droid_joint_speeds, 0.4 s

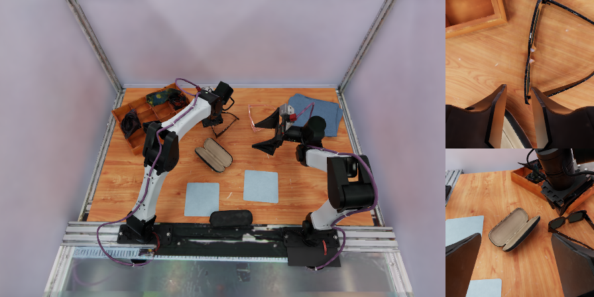R joints 6 91 39 65 -77 12, 315 -105 208, 13 99 5, 99 -13 -2, 88. L joints -32 133 120 -58 -27 -47, 457 80 80, 48 22 -85, 35 -94 -5, 33. Camera -183 -6 952, 51 3 -86, 2 -100 -2

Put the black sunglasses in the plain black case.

[0.00, 0.00, 0.00, 0.00, 0.00, 0.00, 0.00, -0.01, 0.00, -0.15, 0.17, -0.01, 0.01, 0.64]
